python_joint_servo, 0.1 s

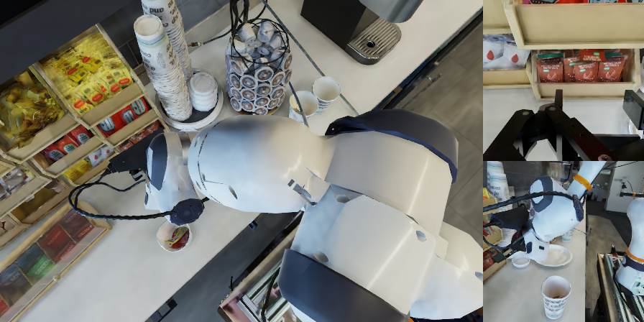R joints 29 8 -13 -136 -129 160 -34, 564 158 118, 77 -6 -63, -9 -100 -2, 64. Camera 176 153 882, 23 -21 -95, -68 -74 0
arm.servo_j([0.514, 0.132, -0.223, -2.382, -2.249, 2.790, -0.589])
arm.gripper.move(0.064)

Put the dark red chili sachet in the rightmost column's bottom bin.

arm.servo_j([0.521, 0.024, -0.241, -2.470, -2.088, 2.828, -0.794])
